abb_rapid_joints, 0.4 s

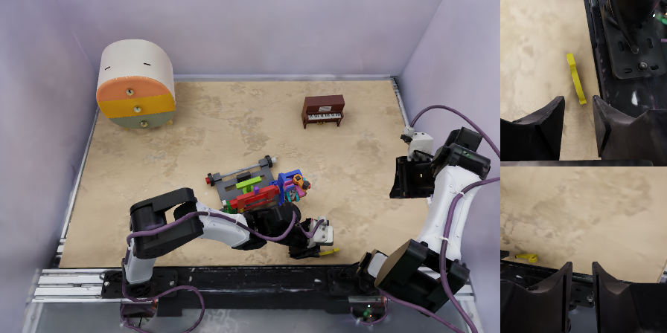R joints -32 67 65 -72 -21 -34, 196 -377 182, 39 17 -90, 11 -98 -14, 22. L joints -73 112 54 29 21 10, 86 -179 53, -11 -88 -46, -99 11 3, 31. Camera -162 13 966, 49 -1 -87, -1 -100 0
T_ROB_R: MoveAbsJ [-32.4,67.4,65.3,-72.3,-21.3,-34.3], vmax, fine, tool0;
T_ROB_R: g_MoveTo 22.3;
T_ROB_L: MoveAbsJ [-73.4,111.8,54.0,28.7,20.7,9.9], vmax, fine, tool0;
T_ROB_L: g_MoveTo 31.3;

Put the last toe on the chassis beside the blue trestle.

T_ROB_R: MoveAbsJ [-32.4,67.3,65.3,-72.3,-21.3,-34.3], vmax, fine, tool0;
T_ROB_R: g_MoveTo 21.2;
T_ROB_L: MoveAbsJ [-73.0,112.9,52.8,33.5,22.7,11.5], vmax, fine, tool0;
T_ROB_L: g_MoveTo 32.0;
